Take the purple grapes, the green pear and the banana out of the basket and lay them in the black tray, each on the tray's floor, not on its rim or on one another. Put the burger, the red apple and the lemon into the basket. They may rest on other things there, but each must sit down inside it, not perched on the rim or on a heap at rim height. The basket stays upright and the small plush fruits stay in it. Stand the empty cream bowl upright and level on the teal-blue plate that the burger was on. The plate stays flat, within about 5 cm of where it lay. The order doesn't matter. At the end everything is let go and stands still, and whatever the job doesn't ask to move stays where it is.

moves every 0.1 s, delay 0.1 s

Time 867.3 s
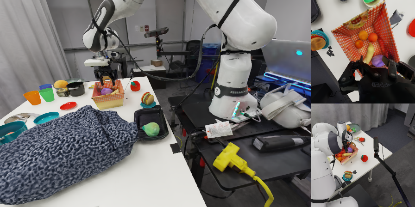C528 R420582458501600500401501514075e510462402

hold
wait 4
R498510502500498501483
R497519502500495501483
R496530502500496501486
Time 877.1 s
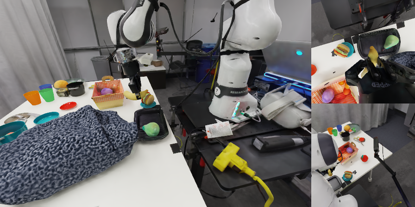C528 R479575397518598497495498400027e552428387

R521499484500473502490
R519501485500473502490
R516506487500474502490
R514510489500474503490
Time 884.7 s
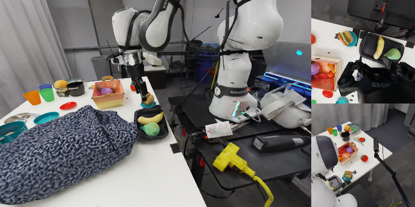C528 R479574396509599513542508410080e556427385

R468504529507500500500
R467505530507500500500
R465505531508500500500
R460504535509500501500
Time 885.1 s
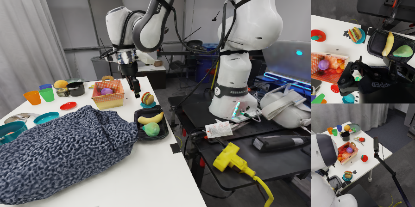C528 R471573404506598519542515410080e552428386

R467505529507500500500
R466505530507500500500
R464505532508500500500
R460504536509500501500
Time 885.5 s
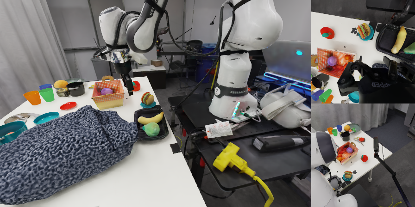C528 R462572411503597526541522412080e547430387

R468506530507500500500
R467507530507500500500
R465507532508500500500
R460506536509500500500
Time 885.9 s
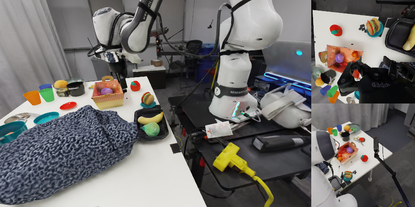C528 R453570419499595532541530414080e542432387

R467507529507500500500
R466508530507500500500
R464508531508500500500
R460507535509500501500
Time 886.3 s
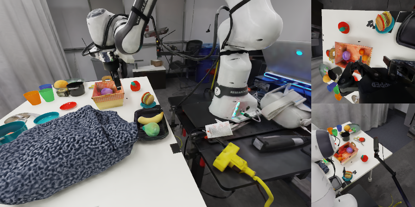C528 R444569426496592538540536416080e536435388

R468508529507500500500
R467510530507500499500
R465510532507500500500
R460510536508500500500
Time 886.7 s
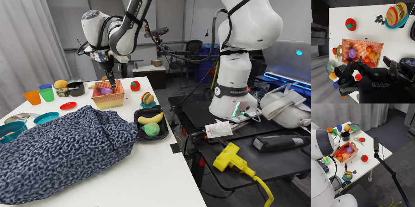C528 R435568434493590544539542418080e531439388

R468511529507500499500
R467515531507500500500
R466518534508500500500
R465519537509500501500
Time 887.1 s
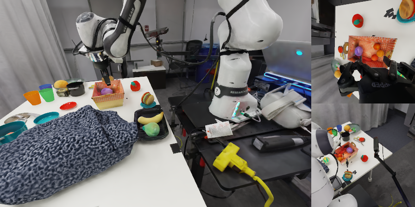C528 R426567441491587549538548421080e525443389

R470520531508500500500
R474524528506499500500
R479527524504499500500
R481528522503499500500
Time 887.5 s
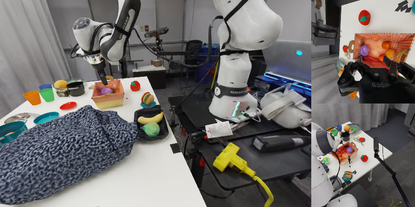C528 R419569449490583555536554424080e519448389

R483527520
R485526518
R487524516
R488523514501498500500
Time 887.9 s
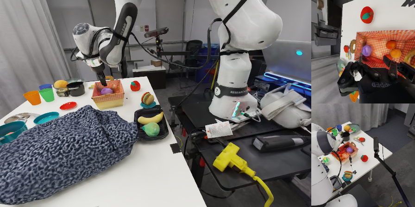C528 R416572453490582556536556425080e516452390

R489522513
R490522512
R490522512
R491521510
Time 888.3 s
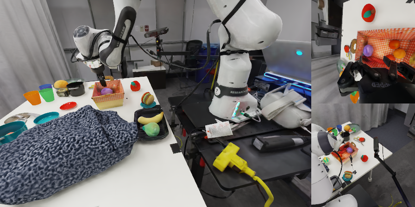C528 R415573456490581557536557426080e514454391

R493519508
R494518506
R495517505
R495517505
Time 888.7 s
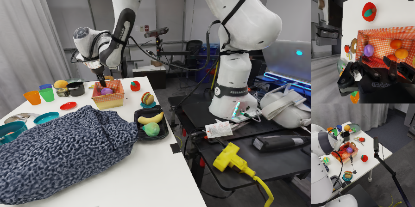C528 R414574457489581557535557426080e513456391

R495517505
R496516505
R497512503
R497506501
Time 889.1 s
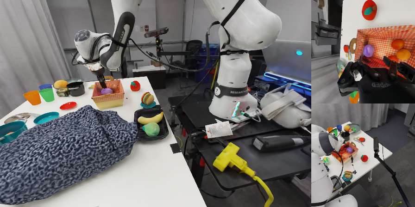C528 R413578458489581557536557426080e511458392

R498501499
R499497498
R501496498
R502497499
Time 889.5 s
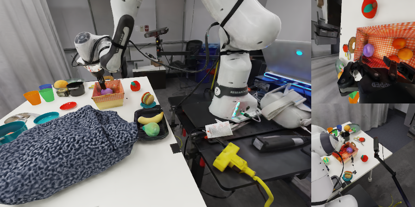C528 R412579458489581557536557426080e510459393

R504498499
R504498499
R504498499
R504498499
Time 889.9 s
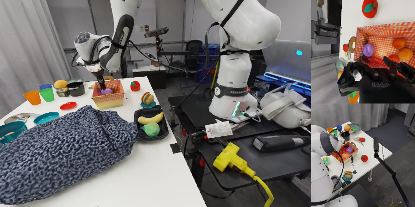C528 R412579458489581557537557426080e510459393

R504498499
R504498499
R504499499
R504499499
R503500500
R502500500
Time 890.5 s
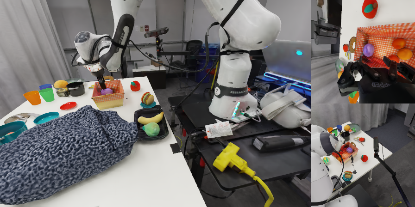C528 R412578458489581557537557426080e511459393

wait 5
R498510507501503502500
R496520514500506504500
R494531521500506504500
R490540527500505504500
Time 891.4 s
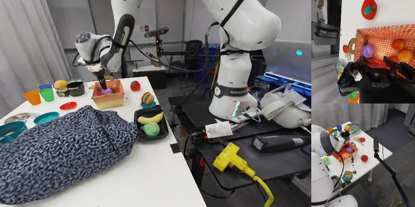C528 R414580459490582557536556426080e510459393

R486534522501503504500
R482534521500502505500
R481532519500501505500
R481530519500501505500
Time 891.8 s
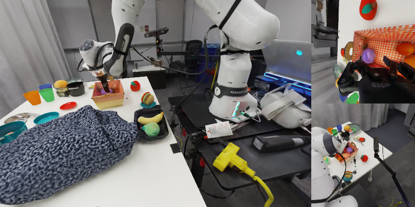C528 R415588466492581557534556425080e507465396

R482524515500501505500
R482522513500501505500
R483521510500501505500
R484520509500501505500
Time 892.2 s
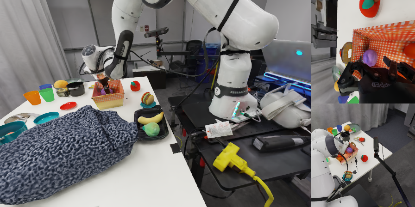C528 R414593470492581558534557425080e505470398

R485519509500501505500
R485518509499501505500
R485518509499501505500
R486518508499501505500
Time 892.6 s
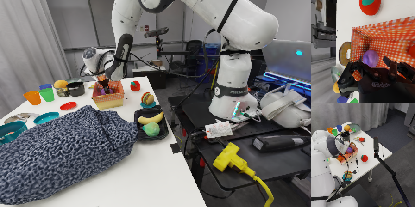C528 R413596472492581558534557425080e504473399

R486517507499501504500
R487515505499501504500
R487513503499500504500
R487511501499500504500
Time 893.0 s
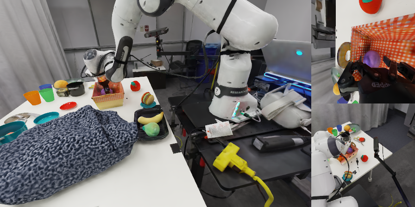C528 R412598473492581558533557425080e503475400

R488510501499500504500
R488510500499500504500
R489510500499500504500
R491510501499500503500
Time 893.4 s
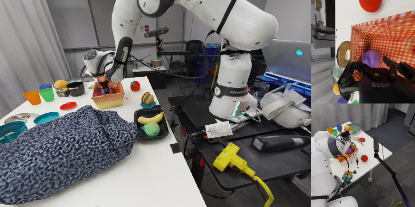C528 R411598473491581558533557425080e503476401

R494507502
R496503503
R498500502
hold
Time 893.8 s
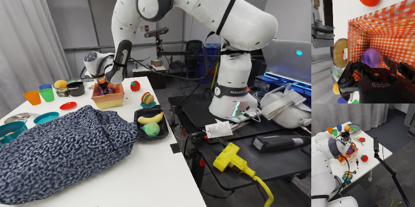C528 R409601474489581557532557424080e502479401

hold
R501499499
R501499499
R501499499501500500460
R501499499501500500460
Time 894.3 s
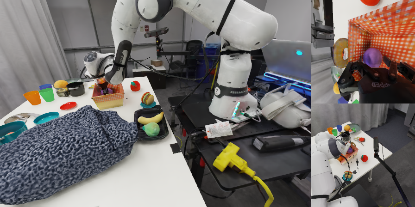C528 R409601474489581557531558424079e502479401

R501499499501500500460
R502499499500500500460
R502500499500500500460
R502500499500500500460
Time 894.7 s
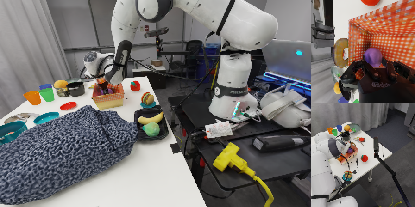C528 R409601474489581557531558424058e502479401

R502500499500500500460
R502500499
R502500499
R502500499
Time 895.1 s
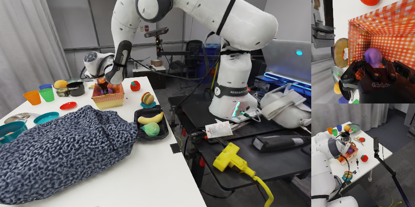C528 R409601474489581558531558425058e502479401

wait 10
R502492494
R503486488
R504475478
R506466471
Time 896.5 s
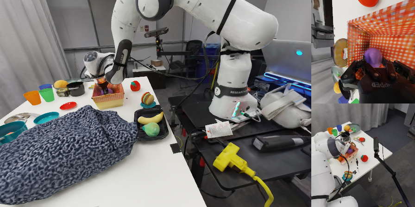C528 R409600472489581557531558424058e502477399

R509454462
R513446456
R517441452
R519438451501502497490
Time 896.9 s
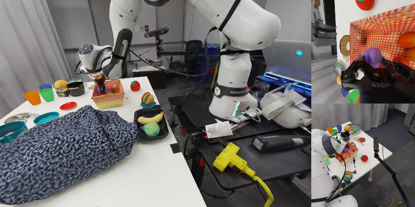C528 R409588460487581557531558424058e506467394

R521438451501502497490
R522439451
R526450455500503499490
R530461460499505499490
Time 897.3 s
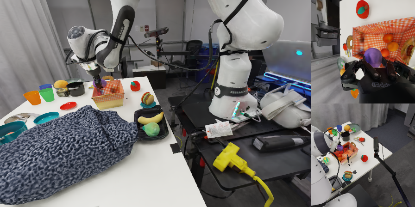C528 R413572445488581557531558424058e515453386

R529473469499505499490
R533484473497511501490
R536491475495517502490
R540498476493521503490
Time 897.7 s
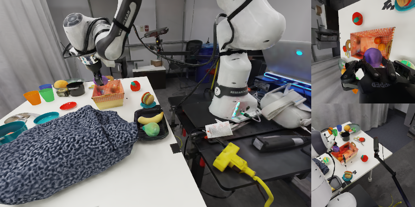C528 R421565434491582556525556421058e523444383

R542503475492522503490
R534502480493518503490
R534503480493518503490
R536504479493519503490
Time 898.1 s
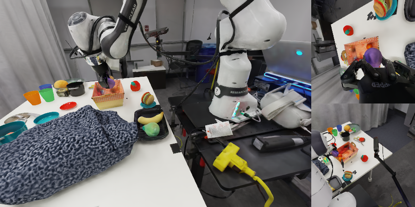C528 R433567428497586551507551415058e528440382

R530503481494517502490
R532503479493518503490
R534504478493519503490
R529502481493516503490
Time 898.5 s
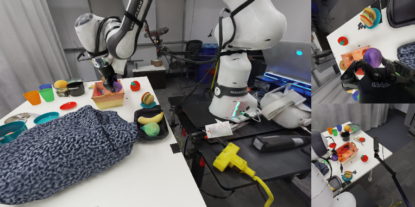C528 R443571422503589546490546412058e532438382

R530503480493517503490
R531503478492518504490
R525502480493516504490
R526503478492517505490
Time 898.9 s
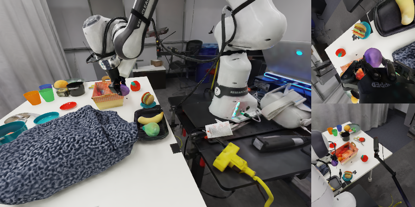C528 R454574417508591540474541413058e536435382

R528505477492518506490
R523503480493516506490
R525504479493517506490
R527504477492518506490
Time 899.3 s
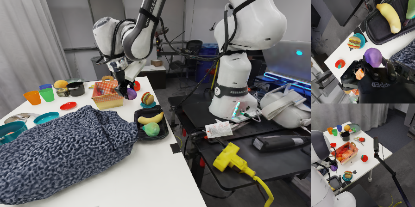C528 R465578412511594533458535416058e540433383

R522502480493516505490
R523505479492517506490
R524507479491519507490
R517505483493516506490
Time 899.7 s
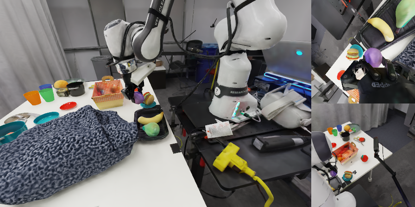C528 R475582406512596525443527422058e544431384

R516512486493515505490
R513516489494515505490
R509516492495513504490
R504519498497509503490
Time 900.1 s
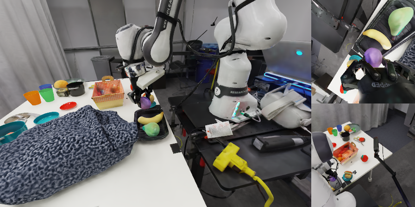C528 R484587401512598517431521430058e546430384

R497521502498505503490
R493521505499503502490
R491520507
R489518507
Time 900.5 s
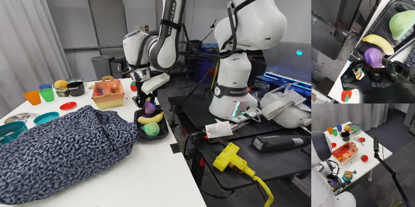C528 R488592399511598515428518433058e543432384

R487515507
R487513507
R486511507
R486511506
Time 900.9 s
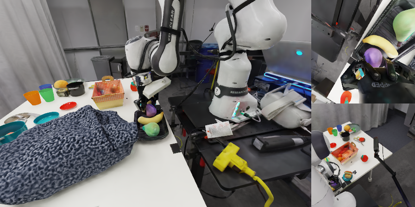C528 R489597400511598515428518433058e539434383

R486511506
R485508506
R485506506
R484504506
